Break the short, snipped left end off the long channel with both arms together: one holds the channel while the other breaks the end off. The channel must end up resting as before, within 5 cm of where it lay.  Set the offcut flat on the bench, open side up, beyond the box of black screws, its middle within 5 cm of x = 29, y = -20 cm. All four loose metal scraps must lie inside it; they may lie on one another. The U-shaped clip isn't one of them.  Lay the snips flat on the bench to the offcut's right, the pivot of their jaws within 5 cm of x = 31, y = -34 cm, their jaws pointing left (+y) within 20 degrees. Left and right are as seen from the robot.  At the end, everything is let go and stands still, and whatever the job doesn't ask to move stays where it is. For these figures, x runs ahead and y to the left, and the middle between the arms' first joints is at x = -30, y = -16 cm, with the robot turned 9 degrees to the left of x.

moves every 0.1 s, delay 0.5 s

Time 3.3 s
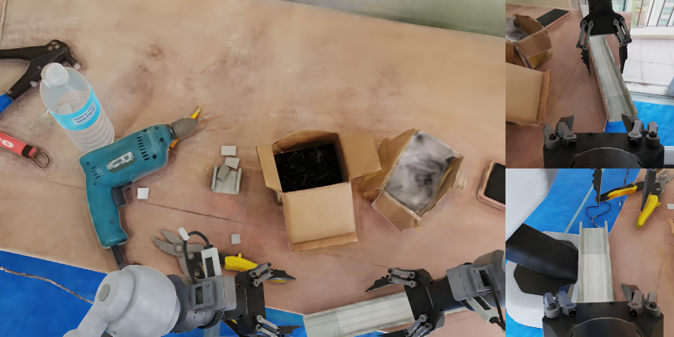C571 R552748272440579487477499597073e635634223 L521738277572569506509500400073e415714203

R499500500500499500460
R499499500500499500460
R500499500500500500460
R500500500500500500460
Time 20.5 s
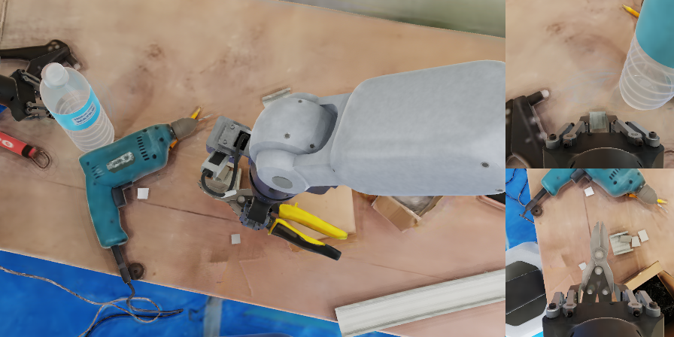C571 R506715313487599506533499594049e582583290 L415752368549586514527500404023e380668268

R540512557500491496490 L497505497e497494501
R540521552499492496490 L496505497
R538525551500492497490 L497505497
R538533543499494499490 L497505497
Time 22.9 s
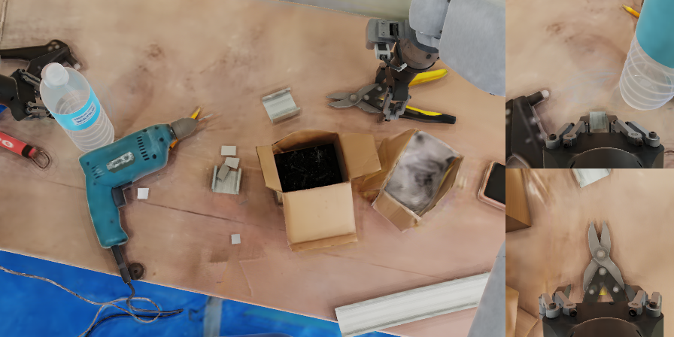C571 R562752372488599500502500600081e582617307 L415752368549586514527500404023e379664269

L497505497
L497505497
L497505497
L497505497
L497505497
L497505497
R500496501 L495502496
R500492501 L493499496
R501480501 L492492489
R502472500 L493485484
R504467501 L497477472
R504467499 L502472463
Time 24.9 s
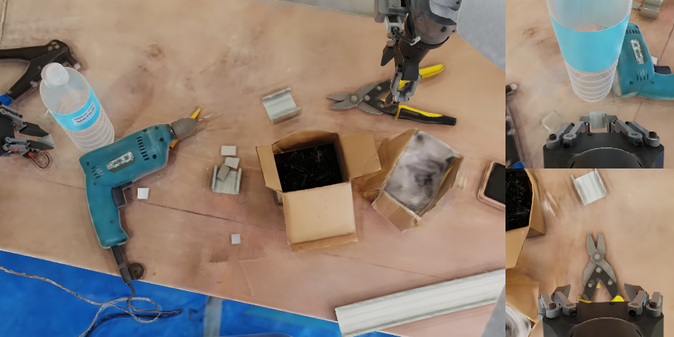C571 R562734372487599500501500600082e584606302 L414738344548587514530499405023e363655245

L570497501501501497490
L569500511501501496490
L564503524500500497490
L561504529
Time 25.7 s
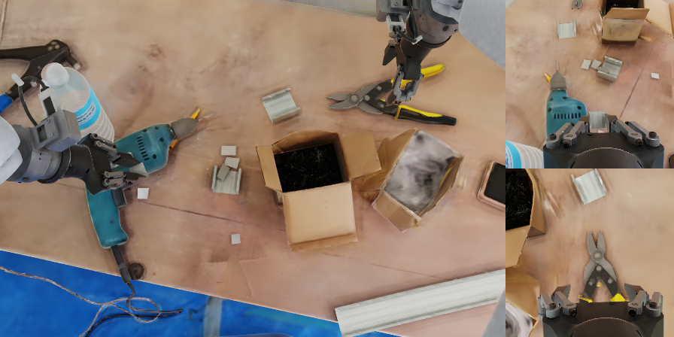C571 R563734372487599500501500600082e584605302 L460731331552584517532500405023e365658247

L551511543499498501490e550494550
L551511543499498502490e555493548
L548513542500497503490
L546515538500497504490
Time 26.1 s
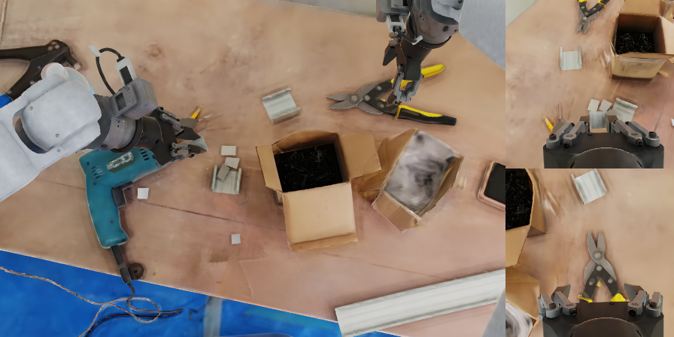C571 R563734372487599500501500600082e584605302 L484733344553583518533499406023e378655271

L536519530499497504490e553496527
L527520525499497503490
L513520517500498502490
L508518509
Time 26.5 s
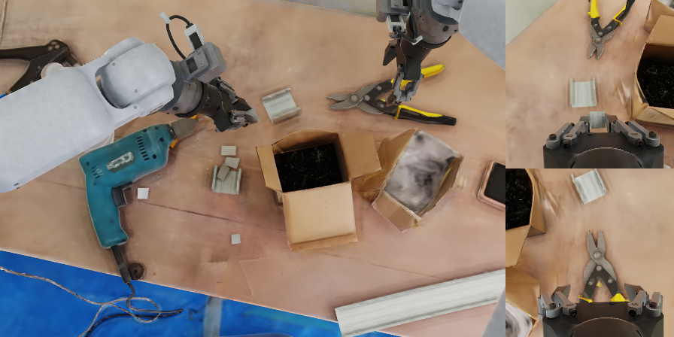C571 R563734372487599500501500600082e584605302 L506738360551584518535498406023e398654290

L501513503e510492505
L500507501e507486506
L498502503501500502514
L500500502500500501505
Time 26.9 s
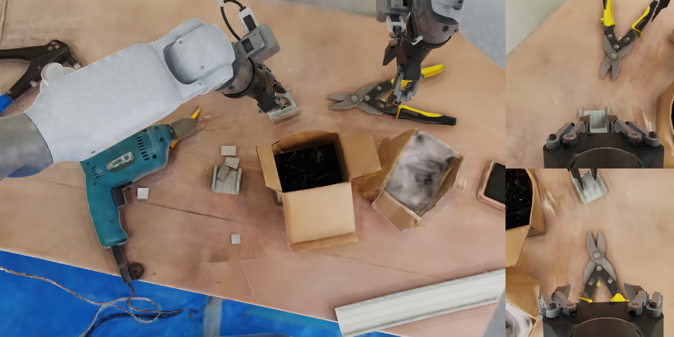C571 R563734372487599500501500600082e584605302 L520745370547586519538499408023e417654300

L502499500
L500498501e501494502
L501498501e501494501
L501498501
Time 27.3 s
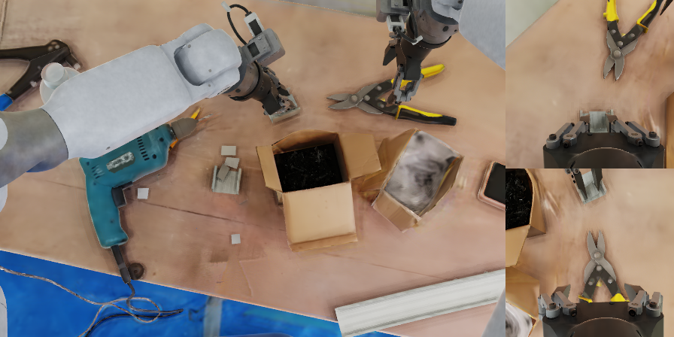C571 R563734372487599500501500600082e584605302 L521750372547586519539499408023e422653302

hold
hold
hold
L500496500
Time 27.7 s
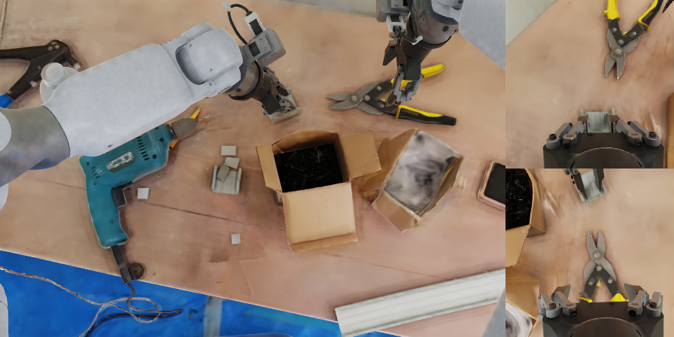C571 R563734372487599500501500600082e584605302 L521751372546587519539499408028e423652302

L499493500
L491489497500498499500
L486486494500496498500e478484496
L476482487501492496500e462482490
L469481481502490495500
L459486470501485494500
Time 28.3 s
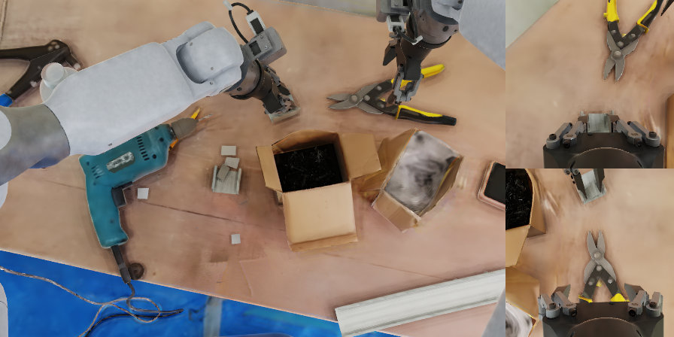C571 R563734372487599500501500600082e584605302 L521749372546587519538499408028e422650302

L459486463501482493500
L459490453501479493500e443500460
L460492451501477494500e451499459
L460497446501476497500
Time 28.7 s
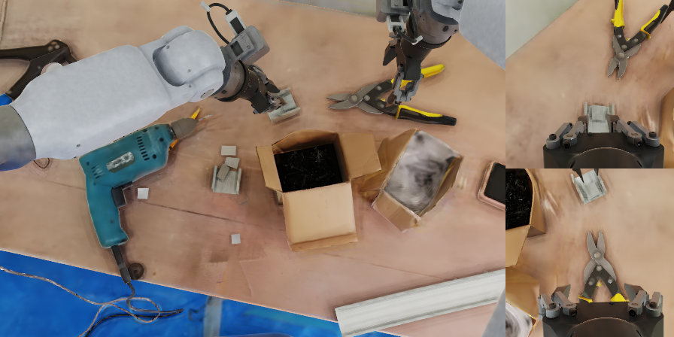C571 R563734372487599500501500600082e584605302 L514743370548584524547499412028e411646299

L461499445501475498500
L464501444501474498500
L463502446501472499500
L462507448499472500500
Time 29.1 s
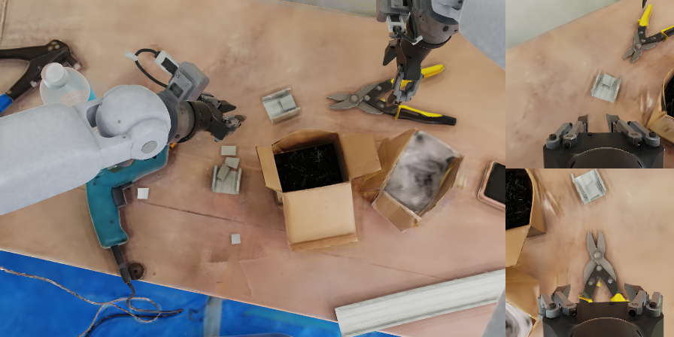C571 R563734372487599500501500600082e584605302 L494738358545579542571497430028e388648284

L462509452499472500500
L465513463499475501500e500526486
L470517471498480501500e503525489
L479515485499485500500
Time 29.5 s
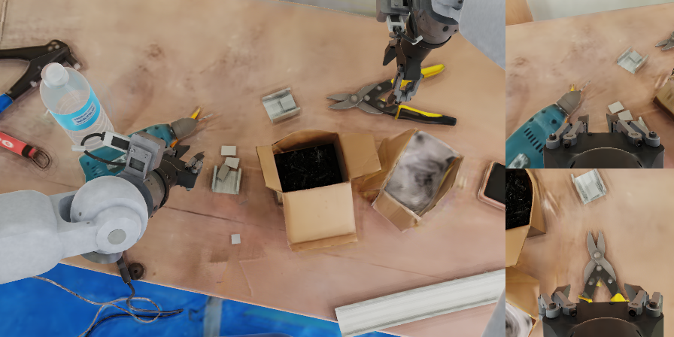C571 R563734372487599500501500600082e584605302 L475737340525576560593498464028e375653270

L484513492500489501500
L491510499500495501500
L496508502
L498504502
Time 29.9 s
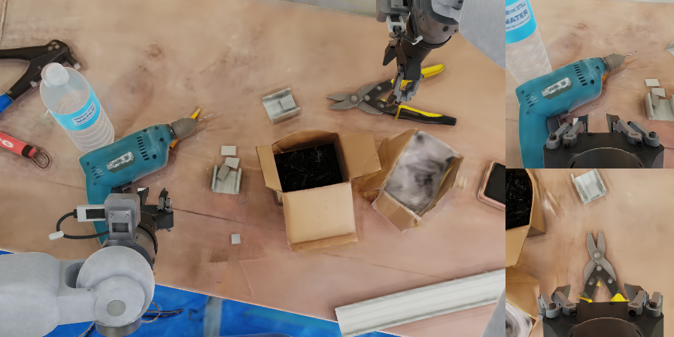C571 R563734372487599500501500600082e584605302 L459741324500576565600499502028e374661264

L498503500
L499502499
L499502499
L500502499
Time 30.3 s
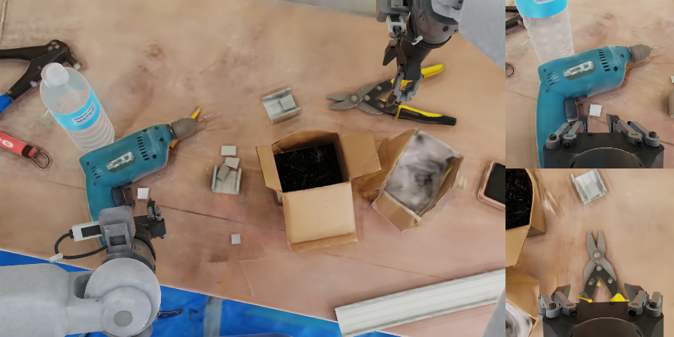C571 R563734372487599500501500600082e584605302 L454745322491576564599499514028e375665262

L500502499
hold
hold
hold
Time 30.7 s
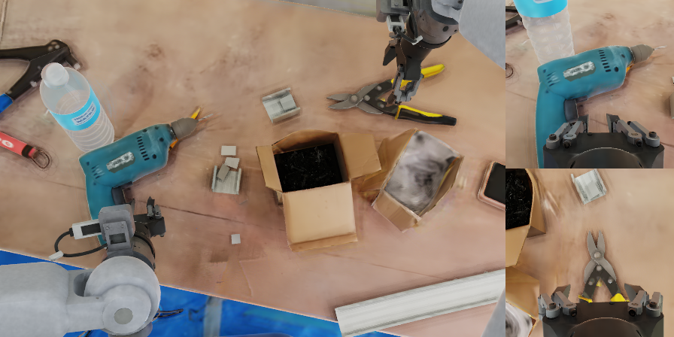C571 R563734372487599500501500600082e584605302 L453746322491576564599500514028e375665262

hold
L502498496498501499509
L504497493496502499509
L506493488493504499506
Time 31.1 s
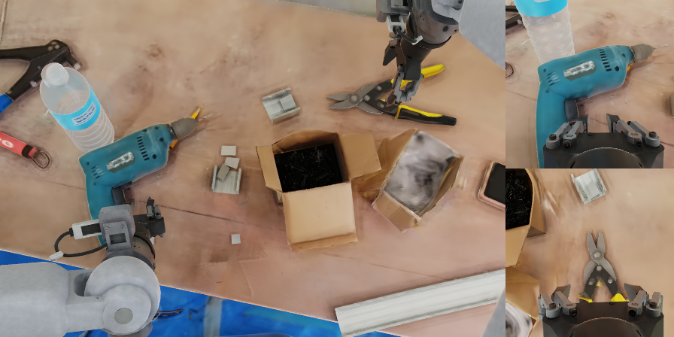C571 R563734372487599500501500600082e584605302 L453746322491576564599500514028e375665262

L508493483491505498500
L508492479489506498500
L506494476487507498500
L505494479488507499500
L502495480489506500500e496484502
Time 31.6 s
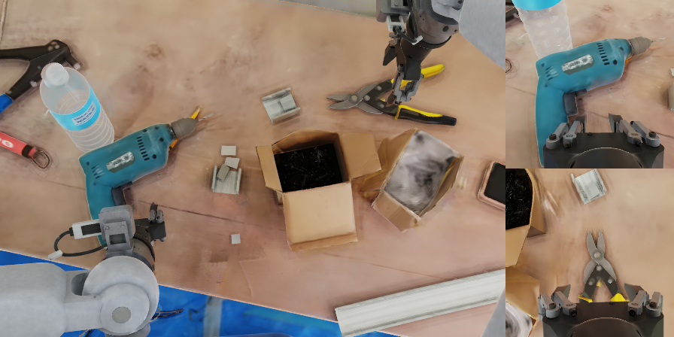C571 R563734372487599500501500600082e584605302 L454747319493580559599500512035e374664262

L500497487493504500500e497486503
L497500492496502500500
L497501495
hold
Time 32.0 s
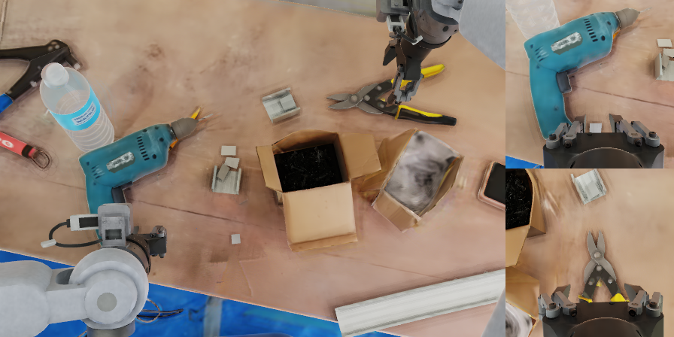C571 R563734372487599500501500600082e584605302 L457746308499590544600500502035e372660261

hold
hold
hold
hold
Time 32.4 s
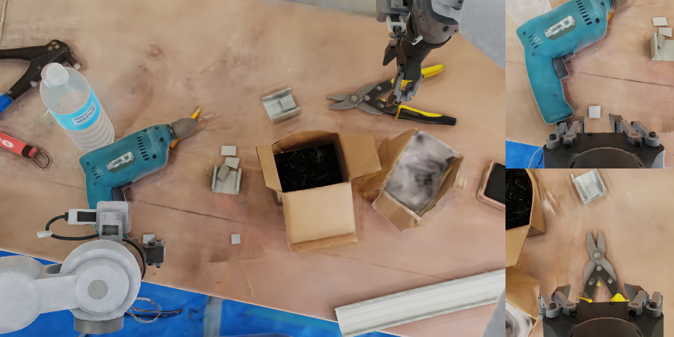C571 R563734372487599500501500600082e584605302 L457746303501594534600500497035e371656261

hold
L500503502500500500495
L499507503500500500495
L498513505
L498517505
L498515504
L499510503e503497506
L500505502e502495507
